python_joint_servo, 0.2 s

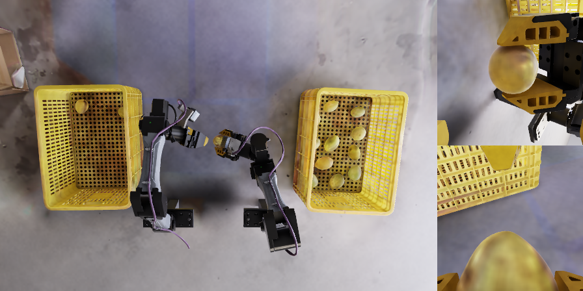R joints 12 103 40 20 -54 -33, 332 -5 270, 26 88 -40, 95 -31 -6, 50. L joints -1 123 97 -81 53 23, 355 68 323, -20 -79 -57, -17 -55 82, 72. Camera 489 -1 1500, -14 0 -99, 0 -100 0
right.servo_j([0.206, 1.789, 0.690, 0.348, -0.941, -0.579])
right.gripper.move(0.050)
left.servo_j([-0.026, 2.147, 1.692, -1.416, 0.921, 0.402])
left.gripper.move(0.072)

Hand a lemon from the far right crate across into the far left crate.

right.servo_j([0.217, 1.770, 0.703, 0.378, -0.972, -0.578])
right.gripper.move(0.044)
left.servo_j([-0.035, 2.156, 1.684, -1.439, 0.967, 0.397])
